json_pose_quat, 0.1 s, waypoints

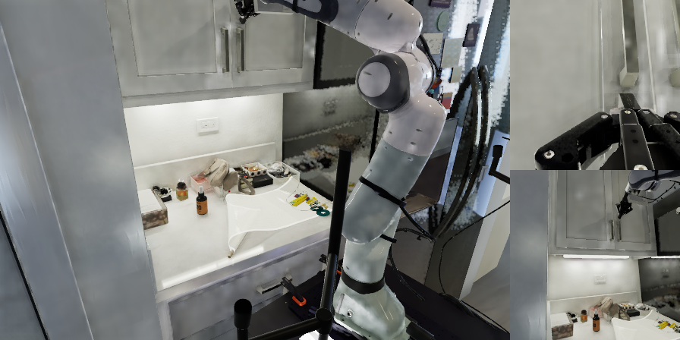R 593 -18 750, 82 -9 -57, 11 99 0, 2. Camera -361 667 678, 73 -56 -39, -61 -79 0
{"arm": {"position": [0.593, -0.018, 0.750], "rotation": [0.462, 0.051, 0.885, -0.025], "gripper": 0.002}}

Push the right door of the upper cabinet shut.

{"arm": {"position": [0.607, -0.019, 0.755], "rotation": [0.459, 0.064, 0.886, -0.030], "gripper": 0.001}}
